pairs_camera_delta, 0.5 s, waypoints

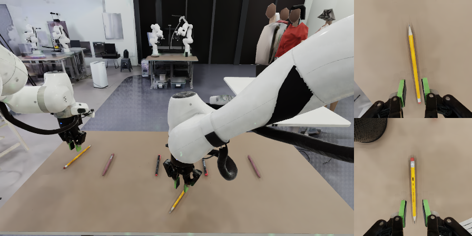R 17 241 690, -1 89 45, 87 22 -43, 27. L -465 135 892, -1 90 44, 96 13 -24, 27. Camera 577, 1 -89 -45

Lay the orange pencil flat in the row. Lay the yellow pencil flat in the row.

R: position x=-4 y=+36 z=+14 rotation rx=-0.1 ry=-0.1 rz=+0.1 grip=+1 | L: position x=+3 y=+33 z=+21 rotation rx=-0.1 ry=-0.4 rz=-0.2 grip=+1
